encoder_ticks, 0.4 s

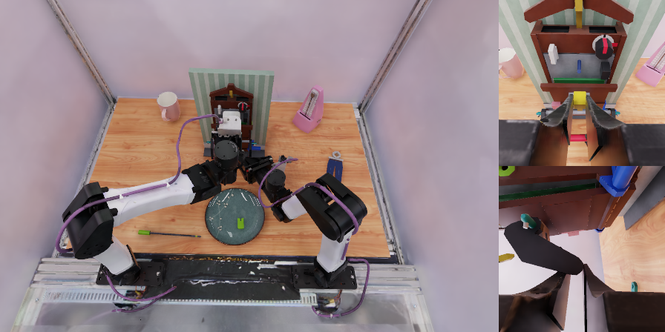R joints 36 105 30 70 7 95, 362 -28 139, 87 48 -9, -11 1 -99, 13. L joints -56 96 69 22 -55 -4, 375 0 282, 100 -2 -6, -2 -100 0, 15. Camera -120 -49 917, 50 -1 -86, 1 -100 2
2458,3246,2391,2849,2127,3124,13,1416,3140,2835,2302,1428,2004,15

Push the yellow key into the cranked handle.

2437,3246,2425,2812,2108,3122,0,1416,3140,2835,2302,1428,2004,0
